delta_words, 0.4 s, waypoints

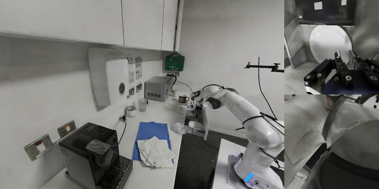R 663 757 1101, -22 90 -37, 43 43 79, 27. Camera 606, 0 36 93, 100 0 0

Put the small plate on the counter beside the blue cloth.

R right 14 down 8 away 27 ccw 1 tipright 1 open 1
